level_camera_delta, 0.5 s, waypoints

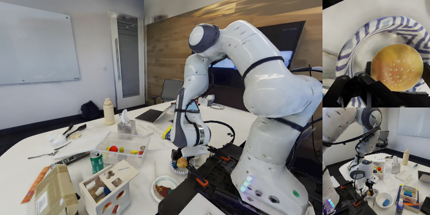R 141 565 612, -6 100 6, -97 -4 -25, 75. Camera 610, 1 34 94, 100 -3 0

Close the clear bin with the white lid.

R501506501503502500511
